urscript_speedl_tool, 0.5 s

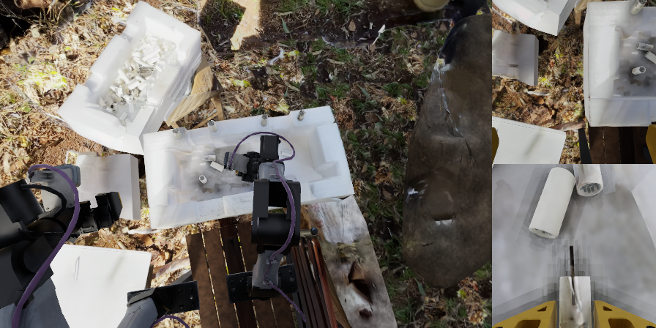R -26 953 217, -56 80 23, 19 -14 97, 20. L -337 588 55, -8 88 46, 99 0 16, 93. Camera 973, 0 97 23, 100 0 0

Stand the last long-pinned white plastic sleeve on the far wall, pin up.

speedl(in_tool([0.001, 0.000, 0.000, 0.00, 0.01, 0.00]), a=5) # right
rq_move(255) # right
speedl(in_tool([0.000, 0.000, 0.000, 0.00, 0.00, 0.00]), a=5) # left
rq_move(0) # left
